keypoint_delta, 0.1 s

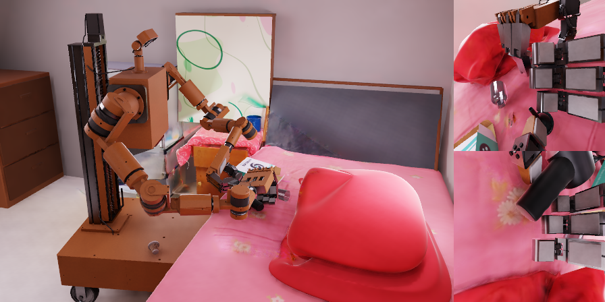R 115 825 1602, 6 100 -1, -94 6 -33, 16, tips -136 -52 131, -145 -102 120, -102 -110 109, -64 -122 100. L 64 806 1759, 93 33 -16, -16 -2 -99, 9, tips -137 68 120, -115 86 113, -82 103 112, -59 127 101. Camera 860, 0 34 94, 100 0 0

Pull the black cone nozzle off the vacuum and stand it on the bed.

R500502499496500500505500503t500500500i500500500m500500500r500500500 L500502500502499504500499496t501499501i500500500m500500500r500500500
